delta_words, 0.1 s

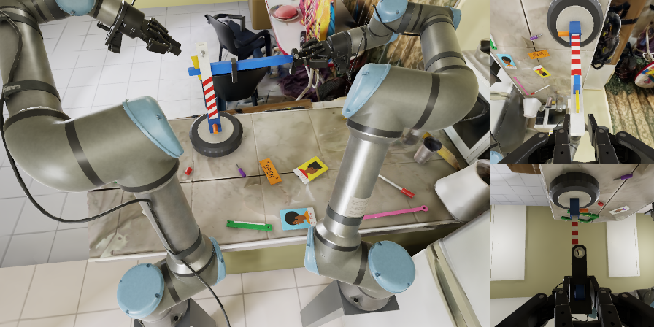R 157 603 826, -96 24 -16, 16 0 -99, 30. L -219 507 763, 72 68 12, -17 1 99, 27. Camera 945, -2 83 56, 100 3 0

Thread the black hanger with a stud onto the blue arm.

R left 7 near 1 close 30 L right 0 close 1
